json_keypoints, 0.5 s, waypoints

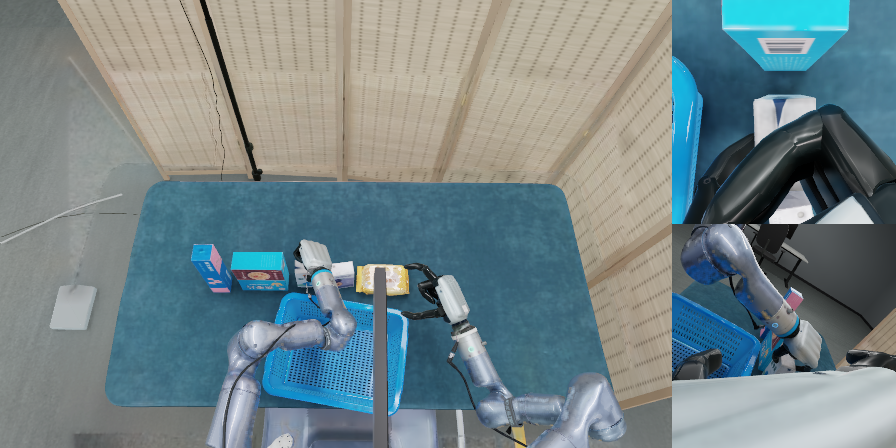R 406 -113 296, 10 99 -13, 86 -2 52, 96, tips -12 73 136, -19 156 139, -24 80 86, -35 82 68, -53 81 63. L 525 139 109, -2 25 -97, 100 3 -1, 38, tips 2 92 120, 19 126 141, 23 76 89, 35 81 71, 51 82 61. Camera 58 25 1273, 47 3 -88, 4 -100 -1
{"right": {"points": [393.1, -231.4, 311.7, 355.6, -112.0, 265.5, 455.4, -114.3, 325.6], "thumb": [-11.8, 73.3, 136.0], "index": [-19.0, 156.0, 139.1], "middle": [-23.7, 79.7, 86.3], "ring": [-35.4, 82.4, 67.7], "little": [-52.8, 81.1, 63.0]}, "left": {"points": [527.1, 108.9, 225.4, 554.3, 139.8, 109.0, 496.1, 137.9, 109.5], "thumb": [2.1, 92.1, 119.7], "index": [19.2, 125.7, 141.5], "middle": [23.0, 75.5, 88.8], "ring": [34.8, 81.4, 71.1], "little": [50.6, 81.6, 61.0]}}

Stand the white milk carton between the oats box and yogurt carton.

{"right": {"points": [393.3, -231.6, 311.9, 353.5, -112.2, 264.4, 457.8, -114.5, 327.0], "thumb": [-11.7, 73.9, 135.8], "index": [-19.1, 155.5, 139.2], "little": [-52.9, 81.0, 63.1]}, "left": {"points": [527.8, 109.3, 217.9, 535.9, 140.0, 101.8, 516.0, 139.4, 101.9], "thumb": [2.2, 92.0, 119.9], "index": [19.2, 125.6, 141.5]}}
